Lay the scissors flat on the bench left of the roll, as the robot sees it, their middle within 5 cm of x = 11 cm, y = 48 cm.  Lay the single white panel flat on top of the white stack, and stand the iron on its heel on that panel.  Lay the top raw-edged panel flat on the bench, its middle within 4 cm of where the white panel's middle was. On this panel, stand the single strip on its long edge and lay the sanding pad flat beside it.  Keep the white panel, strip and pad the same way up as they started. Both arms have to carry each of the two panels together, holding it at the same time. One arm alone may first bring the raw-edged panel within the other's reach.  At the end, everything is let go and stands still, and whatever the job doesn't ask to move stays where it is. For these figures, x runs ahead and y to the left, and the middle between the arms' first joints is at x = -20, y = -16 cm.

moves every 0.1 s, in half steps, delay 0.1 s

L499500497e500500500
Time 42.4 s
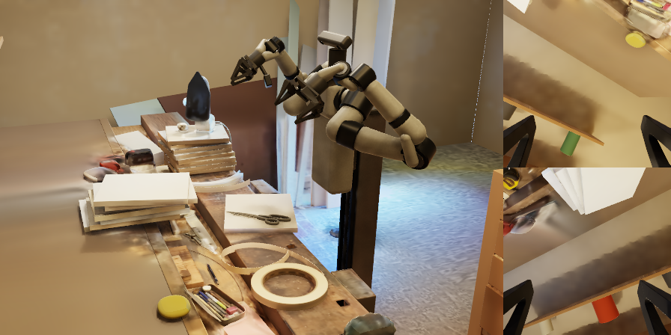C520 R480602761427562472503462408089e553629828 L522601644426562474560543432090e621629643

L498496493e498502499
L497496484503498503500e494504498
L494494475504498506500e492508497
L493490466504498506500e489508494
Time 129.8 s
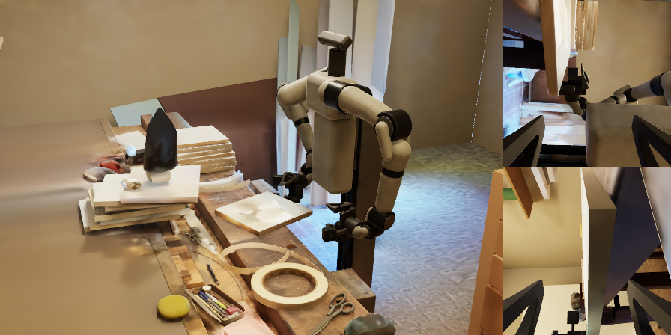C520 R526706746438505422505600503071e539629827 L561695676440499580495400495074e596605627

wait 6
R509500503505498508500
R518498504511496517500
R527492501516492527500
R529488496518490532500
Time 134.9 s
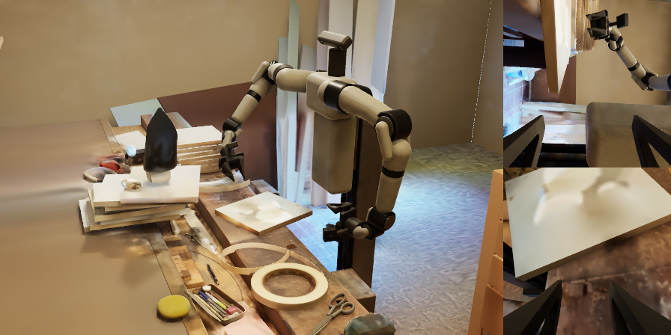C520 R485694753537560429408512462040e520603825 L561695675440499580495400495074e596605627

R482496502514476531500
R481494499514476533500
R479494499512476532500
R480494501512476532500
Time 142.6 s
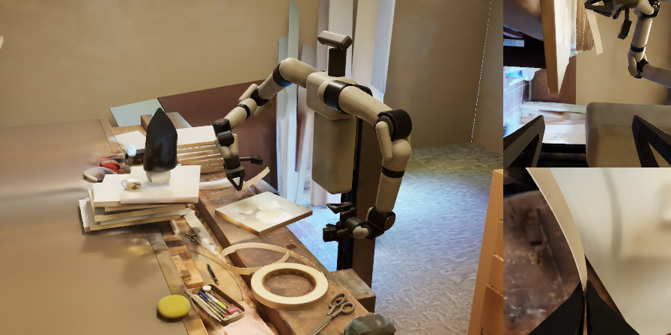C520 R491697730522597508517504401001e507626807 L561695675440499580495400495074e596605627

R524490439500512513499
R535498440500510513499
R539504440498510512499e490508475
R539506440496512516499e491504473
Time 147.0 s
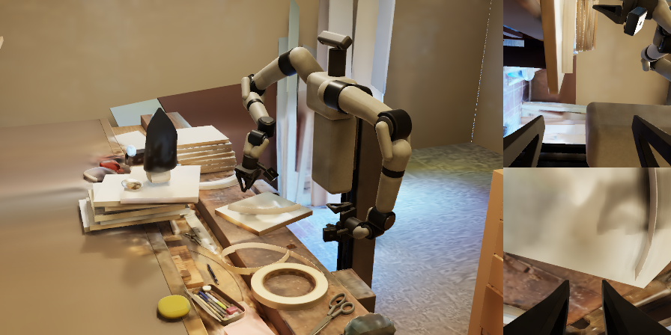C520 R490692723485598514444503417027e501612799 L561695675440499580495400495074e596605627

R458488557495540507500e511468528
R458492557494538506500e513468528
R451488559493538508500
R449490558493540508500
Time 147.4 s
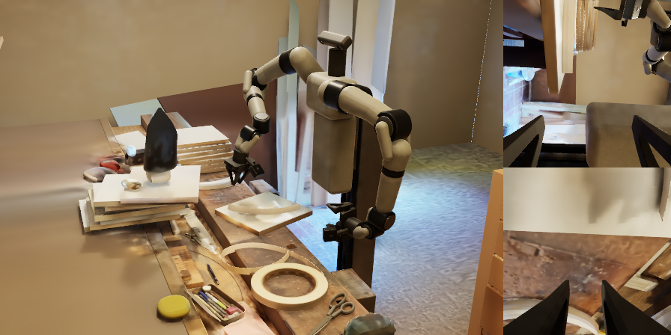C520 R480689734482597514424495435027e504608805 L561695675440499580495400495074e596605627

R456496556490538505500
R462504558489538502500
R457504559488538504500
R458506557488538504500
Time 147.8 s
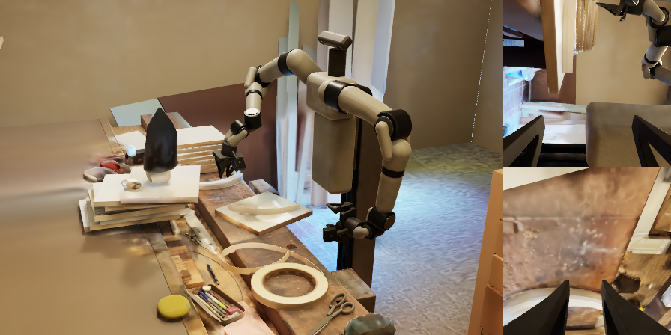C520 R469688744480598510410486458027e508607812 L561695675440499580495400495074e596605627

R459506553484536503500
R457510553484536503500
R459514553483536500496e515496523
R460518551483536500500e513496517
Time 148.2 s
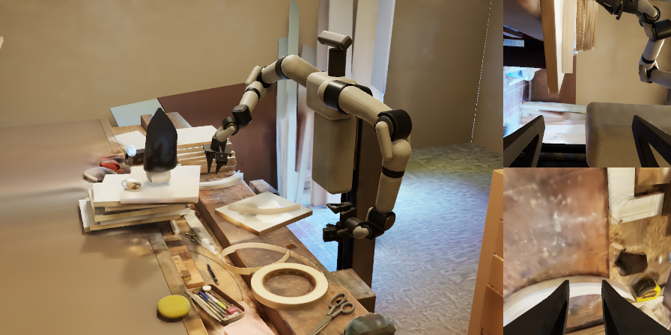C520 R459688753479598502403480484026e511608817 L561695675440499580495400495074e596605627

R449514552482534502495
R449514547480532501500
R456524546477532498500
R453526547475532497500
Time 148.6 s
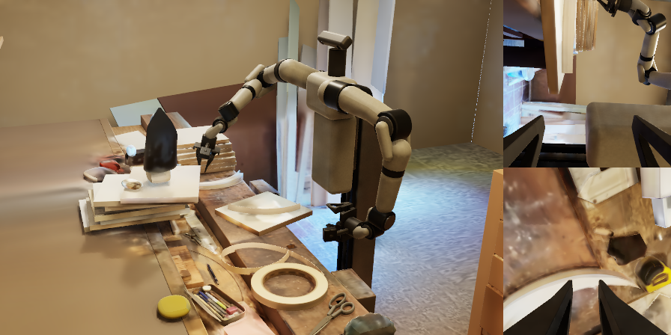C520 R445690763476597491404477514021e513609820 L561695675440499580495400495074e596605627

R451528542474530495500
R448528538474528495500
R445528529473528492493
R444526520472526490493
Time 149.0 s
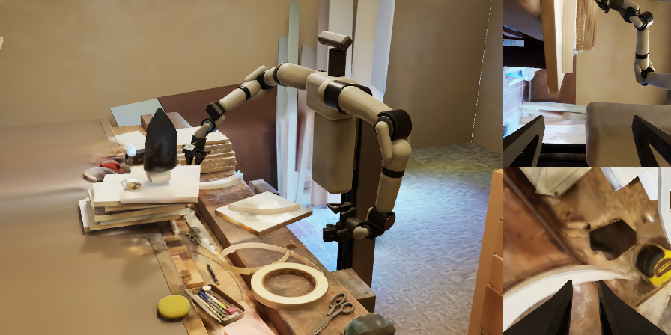C520 R434694771475595482408482534018e513612820 L561695675440499580495400495074e596605627

R442520513473526488491
R441514510475528487500
R437504505477532487500
R430490500481534489500
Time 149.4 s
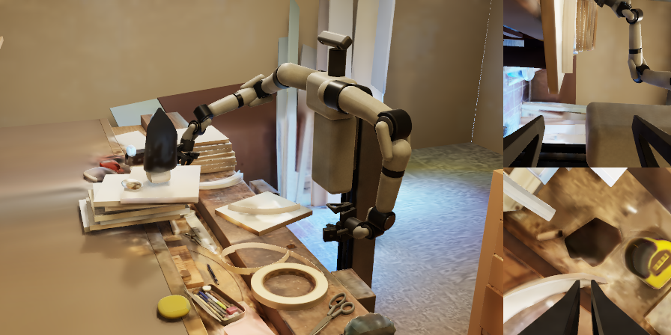C520 R423698776478593471416498555009e510621815 L561695675440499580495400495074e596605627

R436498494488530493500
R445512486491524497500
R470532478495512496500
R488538481499504496500
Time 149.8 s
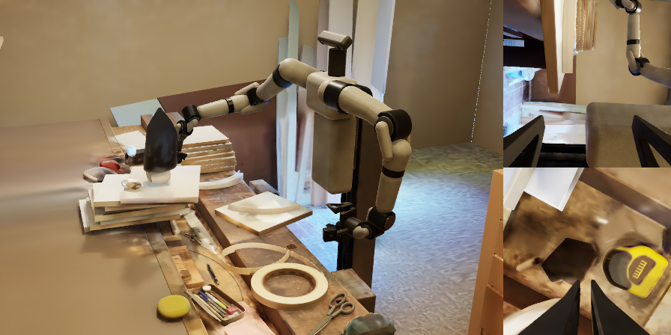C520 R412701777476592470428504569009e504626806 L561695675440499580495400495074e596605627

R494528481501502498500
R497524484503500499500
R497520490505498498500
R498516495
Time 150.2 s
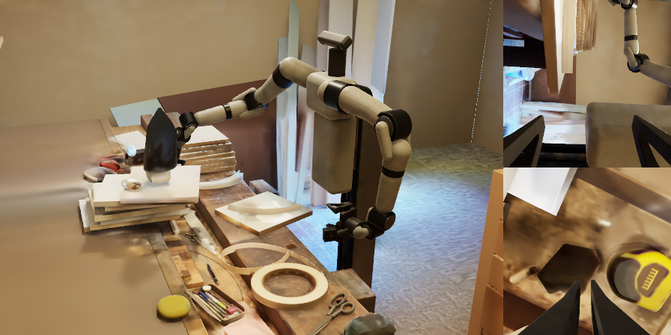C520 R412707775478594473428504570009e502629801 L561695675440499580495400495074e596605627

R497510490503498499500
R499510491503498499500
R500512494503500497500
R501514492
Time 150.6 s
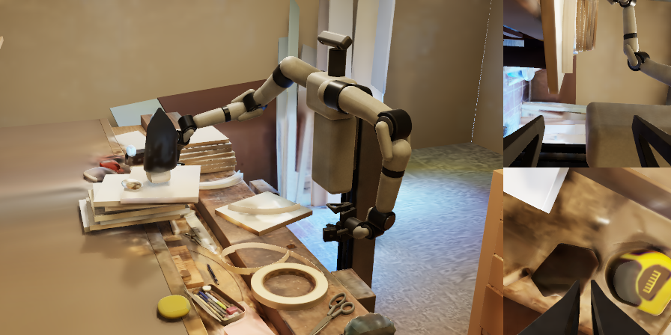C520 R412709775479594475429503570009e501630799 L561695675440499580495400495074e596605627

R501510492503498499500
R500504494
R499500496
R499496497
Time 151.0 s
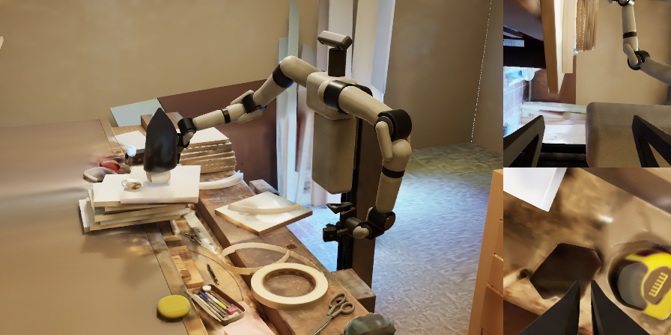C520 R412711774480595476428502570009e500630797 L561695675440499580495400495074e596605627

R499496497
R499498496
R499498496
hold
R499504497503500499500
R499512497506500496500
R498514493506500496500
R502514490506500496500
